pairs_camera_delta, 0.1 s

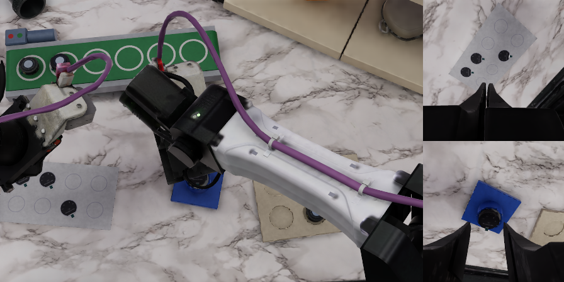R -26 37 822, -10 4 99, 96 -27 11, 43. L -243 34 754, 34 11 93, 56 77 -30, 0. Camera 853, 1 -35 -94

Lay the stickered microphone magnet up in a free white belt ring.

R: position x=+1 y=+5 z=+8 rotation rx=-0.2 ry=-0.1 rz=+0.0 grip=+1 | L: position x=+0 y=+0 z=+0
